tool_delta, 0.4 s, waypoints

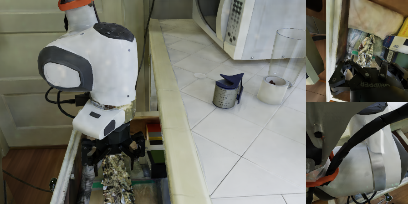R -96 465 402, -9 100 -2, 95 9 29, 82. Camera 319, 0 55 83, 100 0 0

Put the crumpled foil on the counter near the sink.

R496504525498501499500
